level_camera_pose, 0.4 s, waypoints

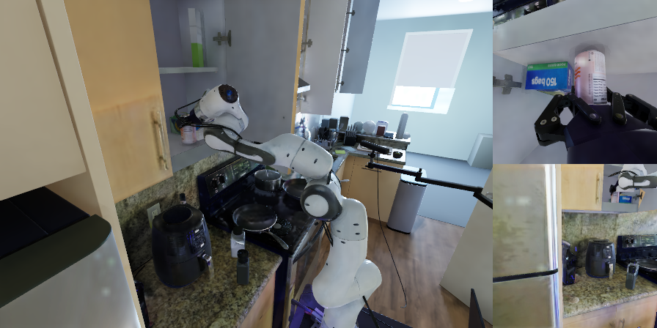R -261 251 1015, -60 47 65, -74 0 -68, 66. Camera 986, 0 40 92, 100 0 0
R435563504440547565426500432066

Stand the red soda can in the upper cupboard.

R435563503440547565427500432065
